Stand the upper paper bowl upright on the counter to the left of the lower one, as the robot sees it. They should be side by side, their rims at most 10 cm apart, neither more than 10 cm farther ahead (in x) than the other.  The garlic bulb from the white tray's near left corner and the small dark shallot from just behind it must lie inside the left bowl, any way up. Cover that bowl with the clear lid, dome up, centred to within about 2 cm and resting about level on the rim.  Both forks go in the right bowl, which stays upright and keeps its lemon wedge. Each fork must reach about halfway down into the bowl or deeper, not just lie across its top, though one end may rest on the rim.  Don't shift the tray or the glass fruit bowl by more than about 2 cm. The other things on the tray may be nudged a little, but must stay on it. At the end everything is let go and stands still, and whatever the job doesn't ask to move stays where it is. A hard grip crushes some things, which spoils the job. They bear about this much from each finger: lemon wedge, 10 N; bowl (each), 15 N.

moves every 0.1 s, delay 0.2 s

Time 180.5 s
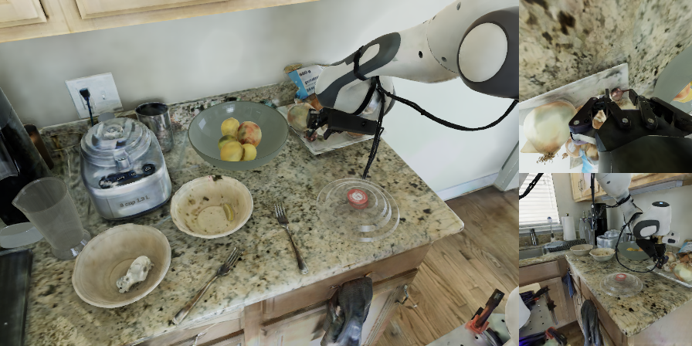C544 R545675471469592525405471487050e592554361

R492515516
R493516516
R494514516
R495512515502502499500
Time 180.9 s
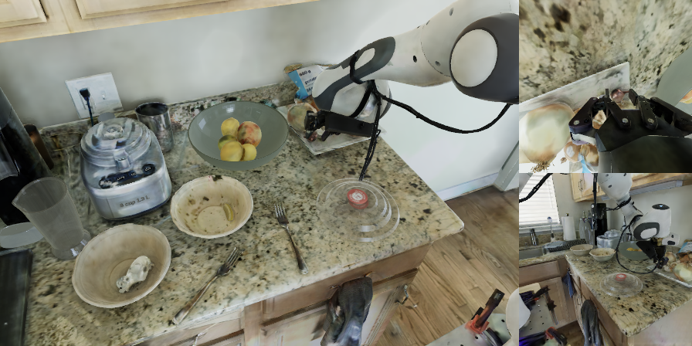C544 R543678472469592525405471488050e591556362

R496509514502502499500
R497508513502502499500
R497507512502501499500
R497507512502501499460
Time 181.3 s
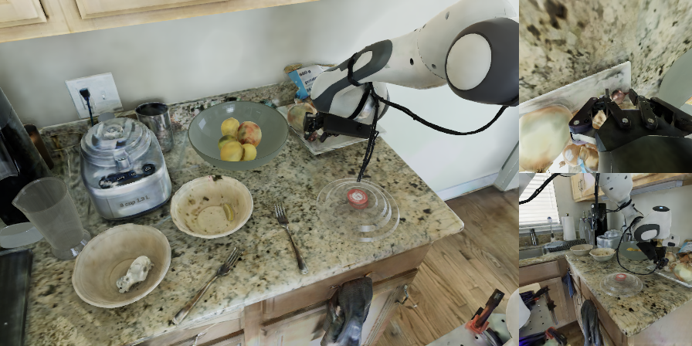C544 R543679473469592525405471488050e590558363

R497507510502501499460
R498506507502501499460
R499503504501500499462
R500502501500500500465
